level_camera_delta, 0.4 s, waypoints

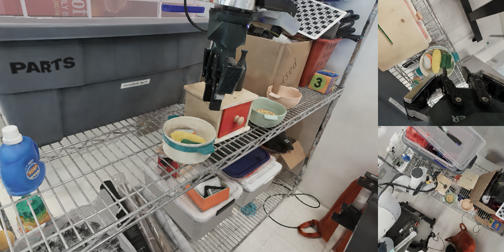R 65 198 438, -7 100 -6, 22 -5 -98, 40. Camera 353, 5 51 86, 100 -10 0

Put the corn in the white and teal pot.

R511483478499500502548
